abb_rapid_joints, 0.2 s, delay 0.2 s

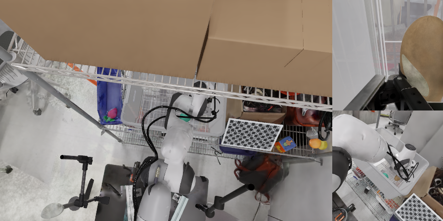R joints -4 72 -11 -56 6 138 -10, 797 -174 40, 16 -14 -98, 2 99 -14, 45. Camera 324 -40 1328, 28 5 -96, 17 -99 0
MoveAbsJ [-4.4,72.0,-11.1,-55.8,5.7,137.8,-9.6], vmax, fine, tool0;
g_MoveTo 45.5;

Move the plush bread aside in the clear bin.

MoveAbsJ [-5.4,73.9,-10.6,-53.6,6.2,137.8,-9.9], vmax, fine, tool0;
g_MoveTo 75.8;
